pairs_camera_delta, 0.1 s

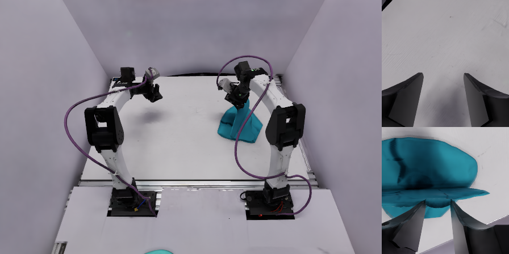R 251 -120 920, -13 27 95, 44 -85 30, 37. L -182 -188 956, 68 -21 71, 62 68 -40, 61. Camera 859, -2 -51 -86

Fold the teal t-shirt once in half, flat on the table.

R: position x=-7 y=+8 z=+6 rotation rx=-2.9 ry=+0.9 rz=-0.5 grip=-37 | L: position x=+0 y=+0 z=+0 rotation rx=+0.0 ry=+0.1 rz=+0.0
